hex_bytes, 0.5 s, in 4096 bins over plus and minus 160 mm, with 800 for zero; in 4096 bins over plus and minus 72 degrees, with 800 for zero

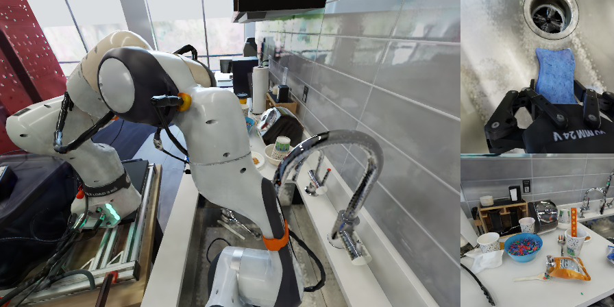R 53 702 193, 27 91 32, 89 -10 -45, 71. Camera 715, -2 55 83, 100 4 0

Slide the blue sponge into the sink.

8057FB7FB8027FC7FF5C8
